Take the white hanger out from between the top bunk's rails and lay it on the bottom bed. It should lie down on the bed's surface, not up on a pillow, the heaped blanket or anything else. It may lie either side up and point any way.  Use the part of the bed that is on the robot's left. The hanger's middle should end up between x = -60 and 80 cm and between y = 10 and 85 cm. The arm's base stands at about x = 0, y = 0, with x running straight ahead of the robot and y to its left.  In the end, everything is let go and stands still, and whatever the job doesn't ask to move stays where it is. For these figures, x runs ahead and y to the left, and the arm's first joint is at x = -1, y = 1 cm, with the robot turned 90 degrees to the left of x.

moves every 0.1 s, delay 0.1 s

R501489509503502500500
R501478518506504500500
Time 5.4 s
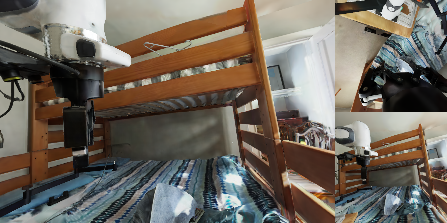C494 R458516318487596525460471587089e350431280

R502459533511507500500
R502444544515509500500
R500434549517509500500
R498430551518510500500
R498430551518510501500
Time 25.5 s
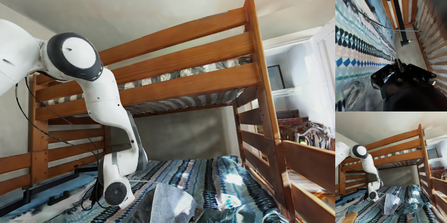C494 R426574445469524592525408532008e434451339

R472542521505497498493
R476536518504498498493
R476540518504498498493
R477540517504498498493
R478541517504499497493
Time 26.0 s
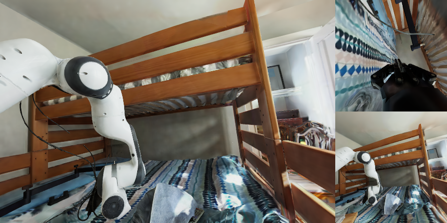C494 R417584449465521591525408531008e437461345

R480538515504499497493
R483535513503499497493
R486531512503500497493
R489528511503500497493
R490524509503500496493
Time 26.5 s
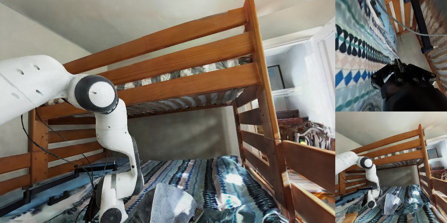C494 R412594452463520591526408531008e439471350

R492520508503500496493
R492518506503500496493
R492518506502500496493
R491518505502500496493
R490519505502500496493
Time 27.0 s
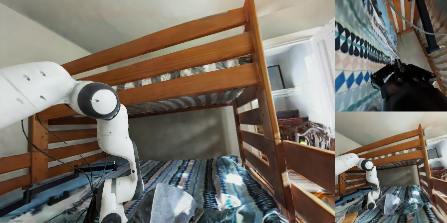C494 R411598453463519591526408530008e440475352

R491519505502500496493
R492517505502500496493
R493515504502501497493
R494513503502501497493
R494513503502501497493
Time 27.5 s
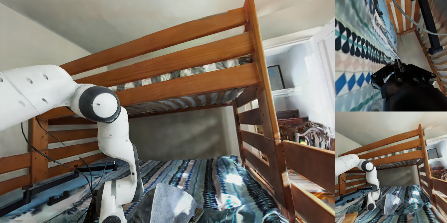C494 R410600454462519591526408530008e440478353

R494512503501501497493
R494512503501501496493
R495511503501500497493
R496508502
R499504501
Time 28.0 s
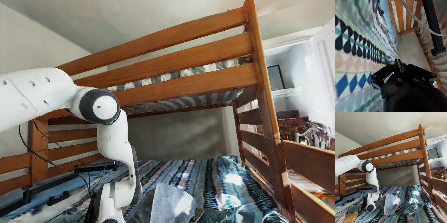C494 R408602454463519591523407528008e439479355

hold
R502499500
R502498499
R501498499
R500498499
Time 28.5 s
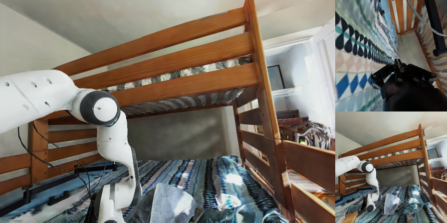C494 R408603454463519591523407528008e438480356

R500498499
R500498499
R500498499
R500498499
R500498499
R500498499
R500498499
R500498499
R500498499
R500498499
R500498499
R500498499
R499498499
R499498500
R499498500
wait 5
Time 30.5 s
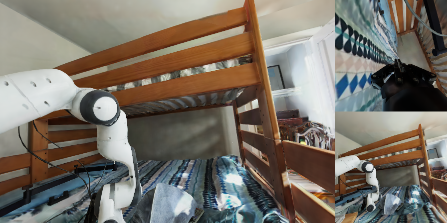C494 R408603454463518591523407528008e438480356

hold
R500502500500500500540
R500503500500500500540
R500506499497500499540
R500509498494500498540
R501514496488500495540
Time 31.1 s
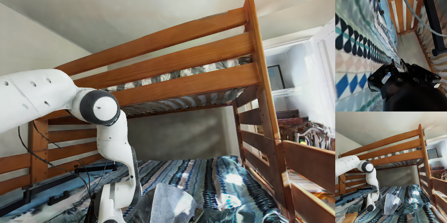C494 R408603454463519591523407529034e438479356

R501518495484500493540
R501519496481500492540
R499519496480500492532
R500517494481500492523
R501516491483500493513
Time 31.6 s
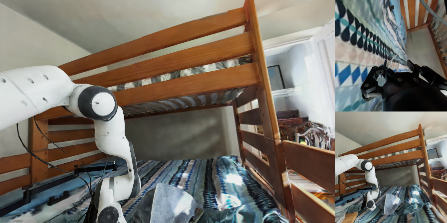C494 R409609452466538586516413546081e435475357

R507512482488500495500
R512509473492500496500
R517496468495501497500
R519483467497500498500
R519459476
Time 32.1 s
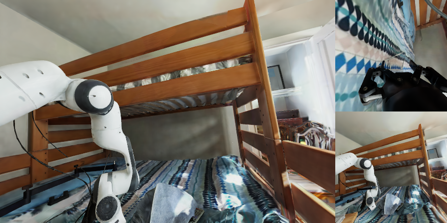C494 R412612445468550580513418556089e431469356

R518441483
R516428487
R513423488
R510428488
R508436488
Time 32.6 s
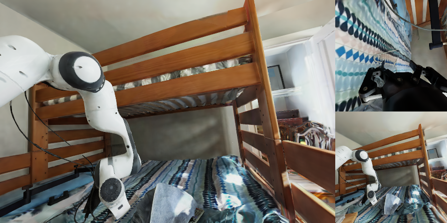C494 R420592440469550581513418556089e428454347

R504458490
R500478492
R498493495
R497501497
R498503500
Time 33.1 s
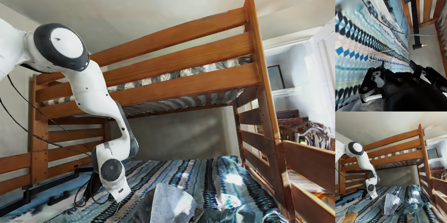C494 R422578438469550581512418556089e422442339

R499502501
R500502502
R501501503
R501501503
R502501504
